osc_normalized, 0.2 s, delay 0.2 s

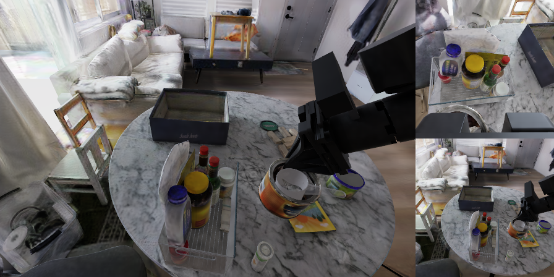R 524 123 270, 66 32 -68, 56 -81 17, 9. Camera 439 399 516, 59 -51 -63, -62 -78 6

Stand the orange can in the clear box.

[0.045, 0.165, -0.044, -0.011, -0.049, 0.017, 1.00]
